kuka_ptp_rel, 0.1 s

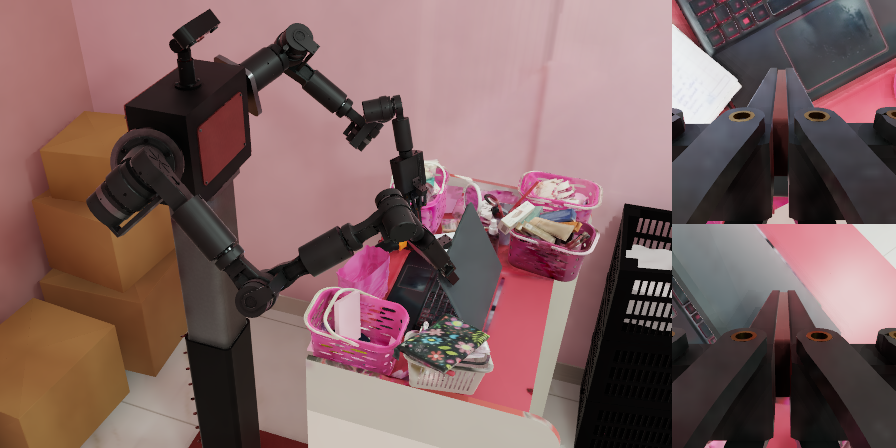R joints -44 75 93 -80 43 88 -21, 653 -64 207, 35 46 -82, 79 -61 -1, 0. L joints 39 76 -61 -98 -40 105 -39, 497 213 137, 25 -14 -96, -47 -88 1, 0. Camera 869 -1471 1321, -29 77 -56, 94 35 0

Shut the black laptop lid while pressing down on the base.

R: PTP_REL {A1 0.67, A2 1.81, A3 -1.93, A4 -0.81, A5 -3.07, A6 1.95, A7 4.48}
L: PTP_REL {A1 -2.28, A2 -0.14, A3 -0.69, A4 -0.29, A5 -3.04, A6 -0.04, A7 5.18}
